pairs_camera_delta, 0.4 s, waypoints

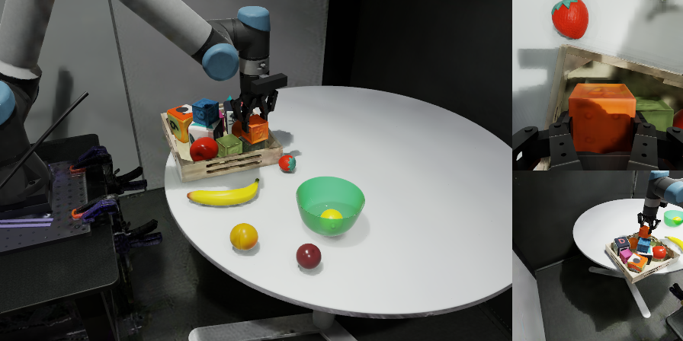R -4 -126 1195, 0 81 58, -83 32 -45, 45. Camera 699, 0 -81 -58

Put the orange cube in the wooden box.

position x=-3 y=+3 z=+4 rotation rx=+0.0 ry=-0.5 rz=+0.0 grip=-40
